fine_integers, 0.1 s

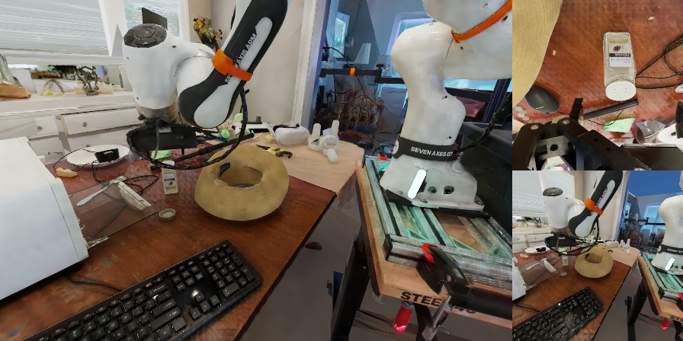R 662 129 156, 32 -45 -83, 81 59 0, 88. Camera 237 655 413, 25 -87 -43, -95 -30 4
66229,12877,15616,11825,23151,-3567,8761

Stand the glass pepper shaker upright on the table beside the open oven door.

66554,12900,15447,11818,23135,-3509,8818
